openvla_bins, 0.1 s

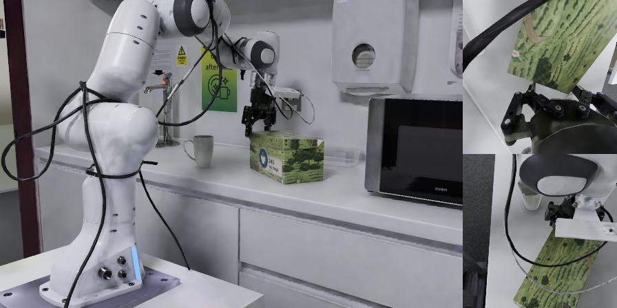R 88 -55 1553, -9 98 17, -70 6 -71, 88. Camera 321, 0 -98 -18

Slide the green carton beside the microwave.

139 128 127 128 139 130 254
